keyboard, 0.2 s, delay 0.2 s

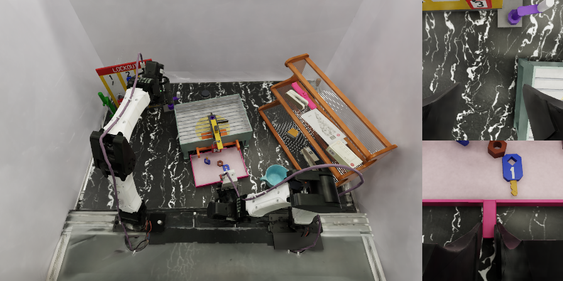R 37 937 329, -19 47 86, 98 0 21, 16. L -245 763 649, -19 78 60, 97 4 25, 80. Camera 962, -2 86 52, 100 2 0

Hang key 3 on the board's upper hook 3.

R> a1 x16 L> a5 f1 s18 k2 e1 l1
